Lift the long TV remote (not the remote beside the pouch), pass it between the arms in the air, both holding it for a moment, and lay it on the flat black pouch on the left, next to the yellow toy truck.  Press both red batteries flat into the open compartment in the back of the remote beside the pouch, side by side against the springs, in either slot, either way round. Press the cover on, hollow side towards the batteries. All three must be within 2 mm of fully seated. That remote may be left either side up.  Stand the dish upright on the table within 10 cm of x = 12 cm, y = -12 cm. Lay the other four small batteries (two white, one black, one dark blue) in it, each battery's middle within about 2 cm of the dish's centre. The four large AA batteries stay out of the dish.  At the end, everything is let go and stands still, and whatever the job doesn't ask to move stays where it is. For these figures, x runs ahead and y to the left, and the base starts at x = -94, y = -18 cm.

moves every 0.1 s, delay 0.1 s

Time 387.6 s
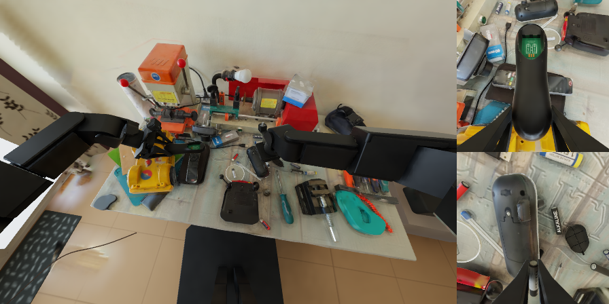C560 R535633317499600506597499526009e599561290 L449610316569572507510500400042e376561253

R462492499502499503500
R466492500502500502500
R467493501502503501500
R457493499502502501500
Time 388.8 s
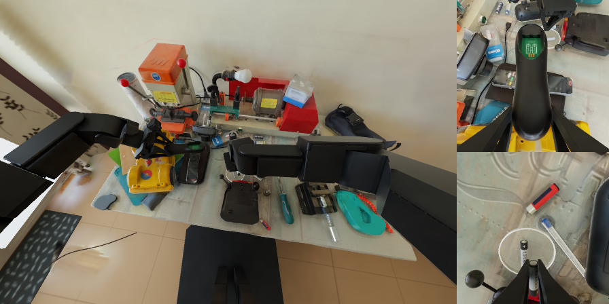C560 R507640310499600506598500522009e574572294 L448610316569572507510500400042e376561253

R495499510e498505497
R493499508
R493499509
R494500508
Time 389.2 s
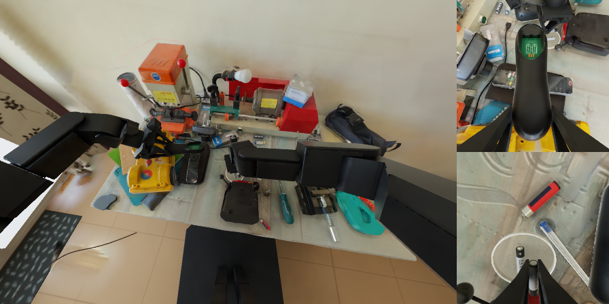C560 R508643310500600506598499522009e574575292 L448610316569572507510500400042e376561253

R494500507
R494500508
R493499508
R494496509
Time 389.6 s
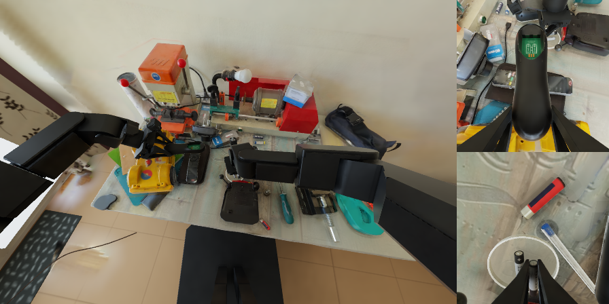C560 R508646310500600506598499521009e574577291 L448610316569572507510500400042e376561253

R494493509
R493492509
R493492509
R494493508
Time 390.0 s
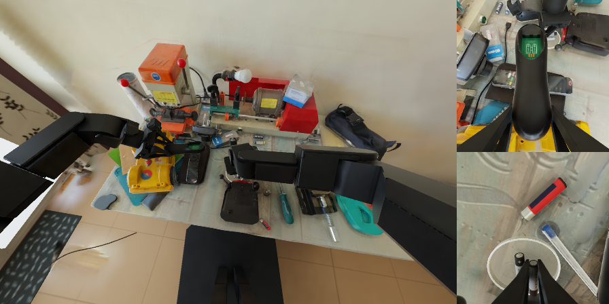C560 R507646310499600506598500521009e574577291 L448610316569572507510500400042e376561253

R498496506
R500497506
R500497505
R500498503
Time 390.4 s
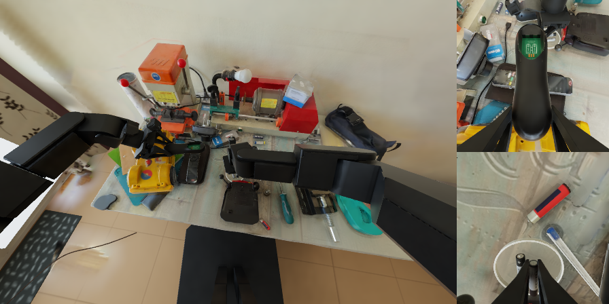C560 R506646311498600507598500521009e573577291 L448610316569572507510500400042e376561253

hold
hold
hold
R500500500500499500514
R500500500500499500505
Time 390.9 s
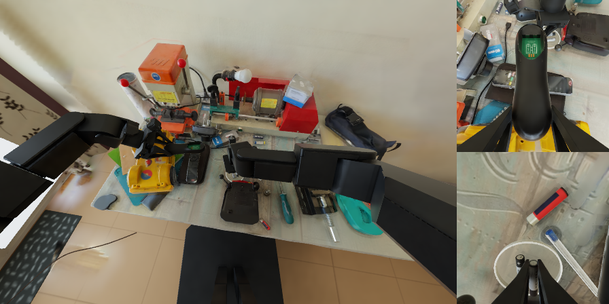C560 R506645312498600507598500521011e573577291 L448610316569572507510500400042e376561253

hold
hold
hold
hold
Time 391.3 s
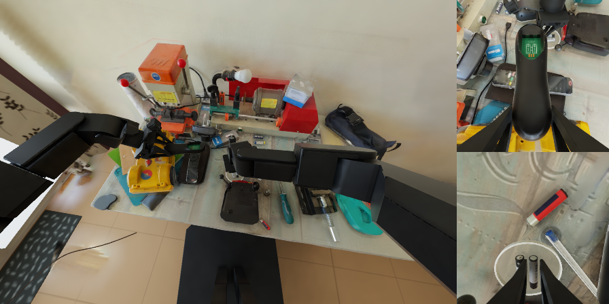C560 R506645312498600508598500521014e573576291 L448610316569572507510500400042e376561253

hold
R501497502
R501494503
R501490504
R501490502
R500480498
R500471496
